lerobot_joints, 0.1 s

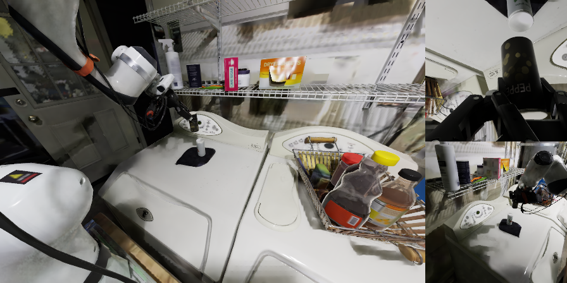R joints 32 -11 -15 -139 -58 134 105, 530 54 217, 43 -45 -78, 73 68 1, 41. Camera 62 -322 441, 74 44 -51, 48 -87 -6
{"j1.pos": 31.9, "j2.pos": -10.7, "j3.pos": -14.6, "j4.pos": -139.4, "j5.pos": -58.3, "j6.pos": 133.5, "j7.pos": 105.1, "grip.pos": 47}

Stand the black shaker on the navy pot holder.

{"j1.pos": 34.3, "j2.pos": -3.6, "j3.pos": -10.9, "j4.pos": -138.8, "j5.pos": -57.5, "j6.pos": 132.1, "j7.pos": 115.5, "grip.pos": 2}
